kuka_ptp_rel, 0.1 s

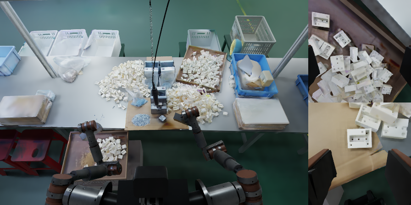R joints -54 89 80 -97 -7 117 42, 538 -232 68, 33 -14 -93, -42 -91 -1, 46. L joints -115 -108 75 -119 23 119 -24, 472 435 41, 31 -2 -95, 58 -79 20, 72. Camera -118 -21 1311, 56 1 -83, -1 -100 -2

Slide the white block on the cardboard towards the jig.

R: PTP_REL {A1 0.21, A2 0.08, A3 0.01, A4 0.28, A5 -0.05, A6 0.01, A7 -0.02}
R: GRIP(44.8)
